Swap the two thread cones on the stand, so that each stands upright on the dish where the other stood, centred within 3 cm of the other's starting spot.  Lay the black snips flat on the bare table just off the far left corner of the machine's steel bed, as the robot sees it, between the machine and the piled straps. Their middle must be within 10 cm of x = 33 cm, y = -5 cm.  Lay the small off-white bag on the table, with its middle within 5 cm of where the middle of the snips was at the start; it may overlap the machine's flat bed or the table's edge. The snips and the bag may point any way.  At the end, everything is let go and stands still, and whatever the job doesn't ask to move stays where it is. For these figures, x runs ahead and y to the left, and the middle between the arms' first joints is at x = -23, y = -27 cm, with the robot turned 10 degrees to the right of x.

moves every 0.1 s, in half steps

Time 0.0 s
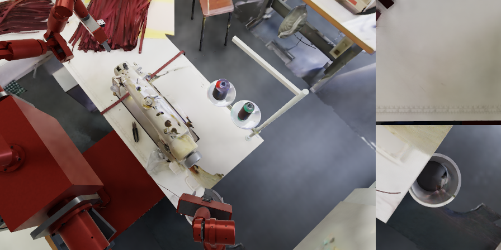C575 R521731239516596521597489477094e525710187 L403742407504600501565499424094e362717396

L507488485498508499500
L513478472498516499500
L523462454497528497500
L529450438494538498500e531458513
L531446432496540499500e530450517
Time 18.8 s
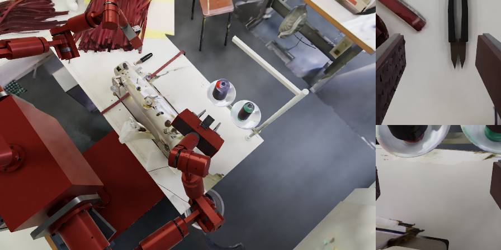C575 R527710309539574555575509434065e512708234 L438760416510599510557503418041e371711396

R614496505497510485508
R611494505496510486506e506500490
R585496501498506490500e494506500
R558498502501504493500
R529498503
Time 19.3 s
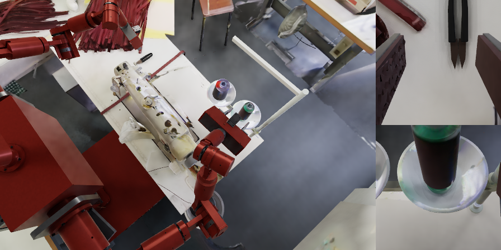C575 R550709310550570551571500430072e515708231 L438760416510599510557503418041e371711396

R507498501
hold
hold
R506520508
R513540516
R518554525
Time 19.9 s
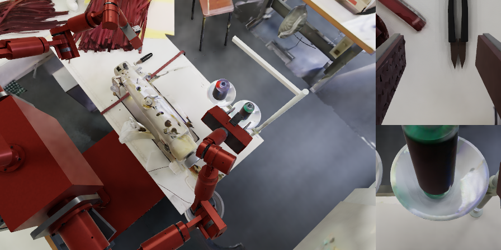C575 R552714313551570551571500429072e513711230 L438760416510599510557503418041e371711396

R524560533e467536511
R528548532e466526518
R527536533
R528526532
R528522529
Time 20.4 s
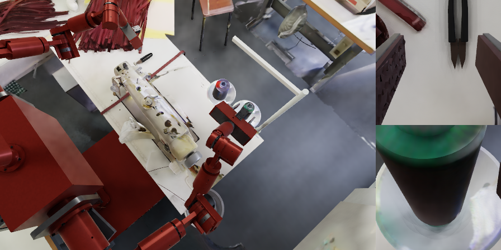C575 R560726321550570550571500429072e509715232 L438760416510599510557503418041e371711396

R516510516500500500460e487500515
R503500503500500500460e488502511
R499500502500500500460
R500500500500500500460
R500500500500500500460
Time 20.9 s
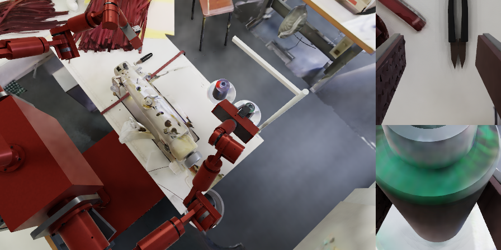C575 R562726322551570550571499429044e508715234 L438760416510599510557503418041e371711396

R500500500500500500460
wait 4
R498478499500494500490
R498454499500490500490
R490444468500482500490
R483444433500472500490
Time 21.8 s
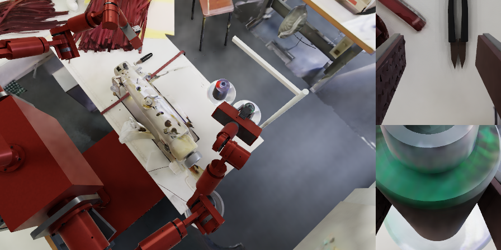C575 R559717318544571556579499439044e511713231 L438760416510599510557503418041e371711396

R481470408502472501490e515522448
R477492394502476501490e508538438
R478532403500474500490
R484560413500472500490
R493588447499476502490
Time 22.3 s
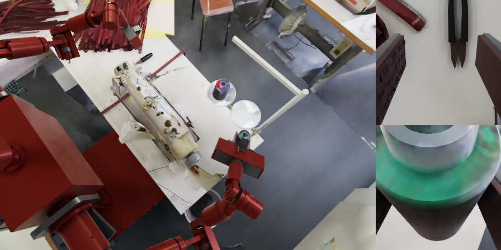C575 R554723294528570565592499461044e511724212 L438760416510599510557503418041e371711396

R501610480499480502490
R501616493500482500490
R501616493500484500490
R500614494500490503490
R500608497
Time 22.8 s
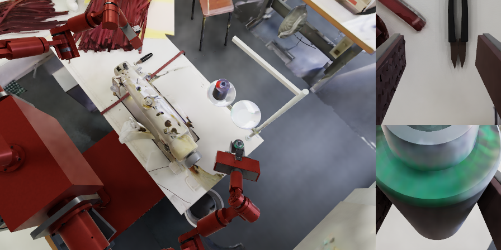C575 R554754292518571568597499475044e502736199 L438760416510599510557503418041e371711396

R500584497
R498560499
R499530502
R500506503
R500500500
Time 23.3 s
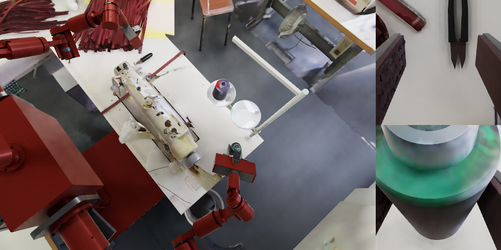C575 R554765291518571568597500475044e497739196 L438760416510599510557503418041e371711396

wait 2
R502508501
R500516500
R500520500
R500520500
R500510500500500500531
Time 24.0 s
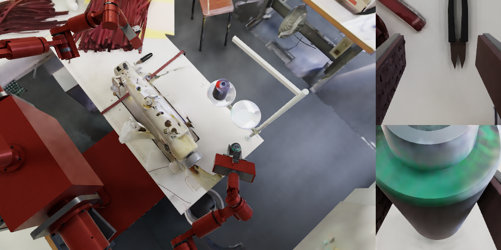C575 R555768291518571568597499475047e496740196 L438760416510599510557503418041e371711396

R500502500500500500531
R500500500500500500523
hold
hold
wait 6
R498478493
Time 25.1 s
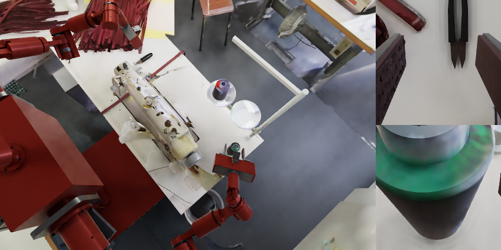C575 R554768291518571568597500475074e496740196 L438760416510599510557503418041e371711396

R496454486
R496422481
R495398478
R496388486501506498500
R495384493501512498500
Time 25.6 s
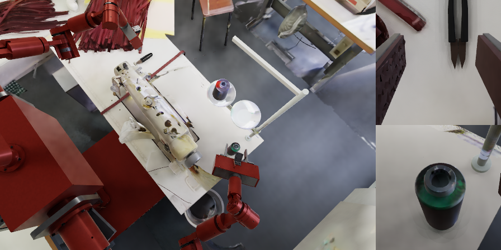C575 R552744287520571568596500472074e504734198 L438760416510599510557503418041e371711396

R495382503498514499505
R494382513498516499505
R483392538501518498500
R472404558501518498500
R458430577501516498505
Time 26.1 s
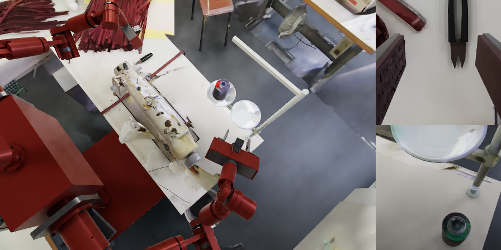C575 R548716296531571564590500456080e512721217 L438760416510599510557503418041e371711396

R448454592500514500505
R442474600498510499500
R442486603500510497500
R442492600500510500505
R443490598500510500505
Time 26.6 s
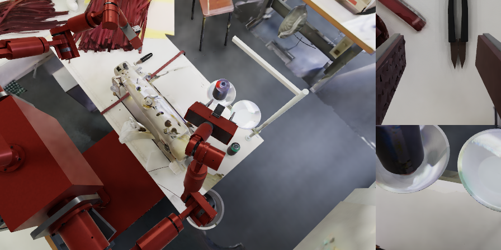C575 R533711323539571559584499445087e504713239 L438760416510599510557503418041e371711396

R454492576501506498500e446484564
R466494555501504498500e452490548
R484498528
R495498506
hold
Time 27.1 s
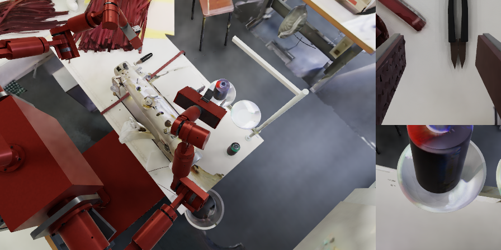C575 R527710333541571558582499443088e496710248 L438760416510599510557503418041e371711396

hold
R508520509
R517540517
R525554526
R528560534
R527550536
